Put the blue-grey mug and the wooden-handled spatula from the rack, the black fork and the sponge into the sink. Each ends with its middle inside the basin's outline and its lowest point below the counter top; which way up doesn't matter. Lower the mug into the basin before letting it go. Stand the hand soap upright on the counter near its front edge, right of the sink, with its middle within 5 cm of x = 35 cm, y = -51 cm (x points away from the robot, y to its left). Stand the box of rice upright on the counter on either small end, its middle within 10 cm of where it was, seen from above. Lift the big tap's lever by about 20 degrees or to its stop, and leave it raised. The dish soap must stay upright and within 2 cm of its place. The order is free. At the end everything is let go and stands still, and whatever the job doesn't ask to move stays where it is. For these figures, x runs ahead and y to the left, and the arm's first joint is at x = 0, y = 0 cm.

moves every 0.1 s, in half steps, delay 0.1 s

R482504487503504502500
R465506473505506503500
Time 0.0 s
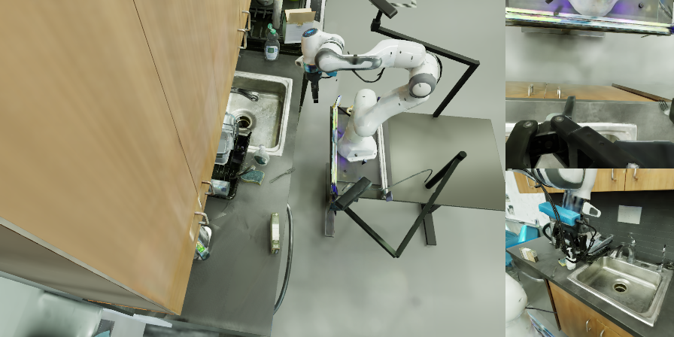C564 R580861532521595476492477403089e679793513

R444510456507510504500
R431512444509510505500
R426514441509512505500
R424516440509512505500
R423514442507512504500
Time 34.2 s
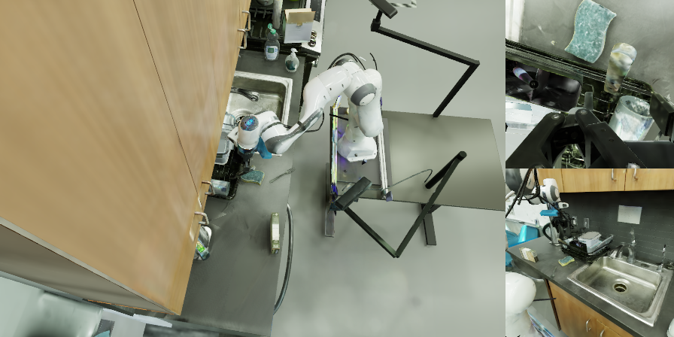C564 R494876448494600502508503400059e604791500

R520502482494492494500
R519498483494492494500
R519496483493492496500
R519496483493492496500
R519496483493492496500
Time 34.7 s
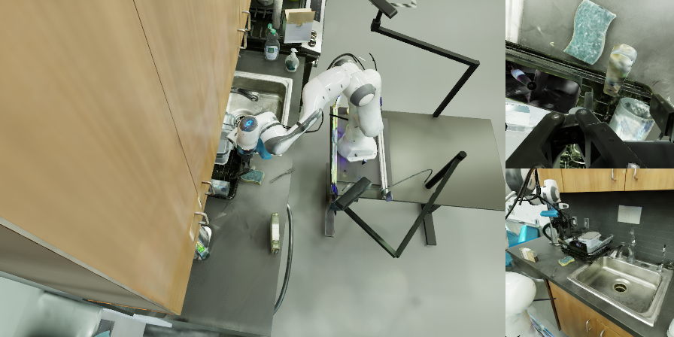C564 R494877447495600502509502400059e604792500

R517496487495494497500
R513496494
R510496499
R507496504
R506496506
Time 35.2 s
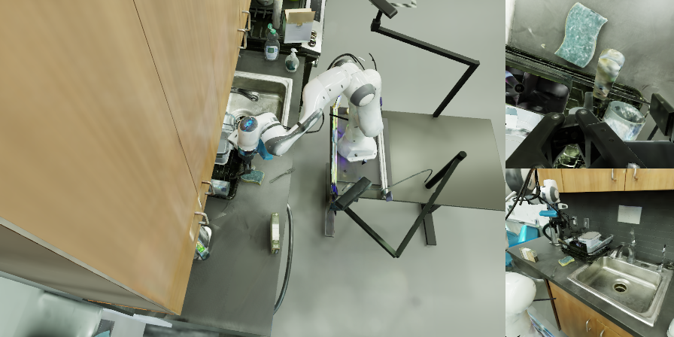C564 R496877445496600499512500401059e604792500

R506498506
R506498506
R505502503
R505502503
R503502502
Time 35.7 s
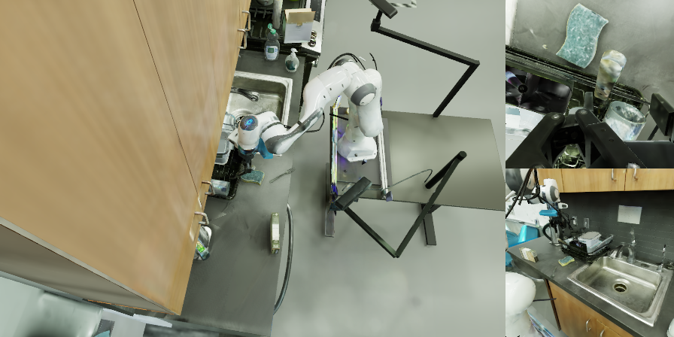C564 R496876445497600499512500401059e605791500

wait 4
R497502498
R497502498
R497502498
R497500498
R497500498
R495520501500506500500
R494540506500512500500
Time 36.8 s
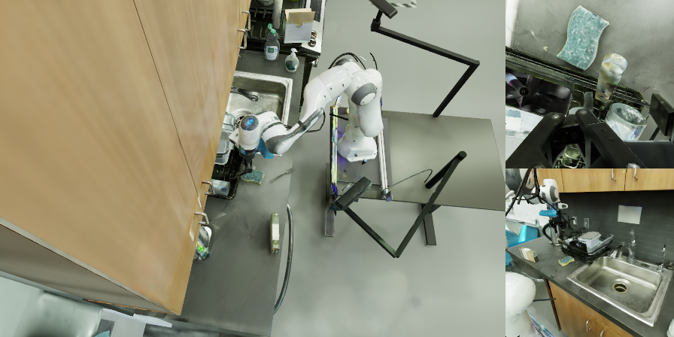C564 R497876446497600499512500401059e605791500

R493560508500514500500
R493570505500514500500
R492560502500510500500
R491554499500508500500
R489544498502506501500
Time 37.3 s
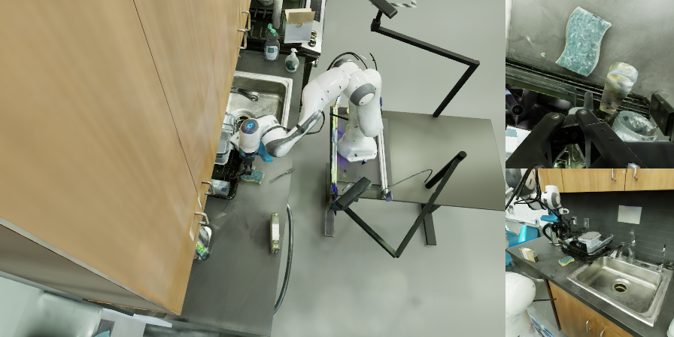C564 R497886447497600499507499400059e604792500

R489540498
R488530500
R488528500
R488526500
R488526500
